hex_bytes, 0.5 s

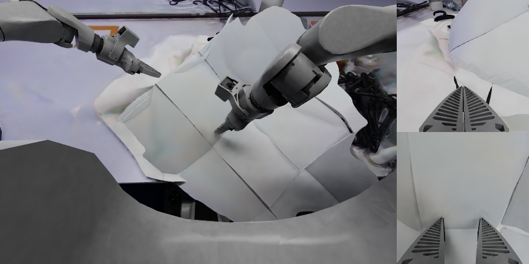R 94 491 326, -18 93 33, 65 -15 75, 76. L -182 482 579, 58 75 31, 53 -6 -85, 0. Base. Head 0 59. Camera 653, 0 86 51, 100 1 0

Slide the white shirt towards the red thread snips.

8008008008008008005A48027FB7ED8057E3800E2F800800800800800
